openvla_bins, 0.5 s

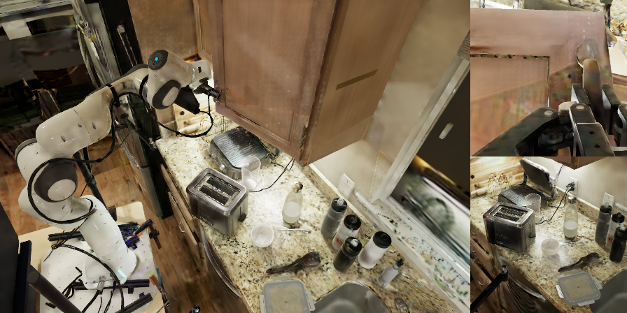R -78 -242 1218, 44 14 89, -76 -47 45, 16. Camera 1340, 0 -67 -74

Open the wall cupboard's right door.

105 157 100 123 105 108 0
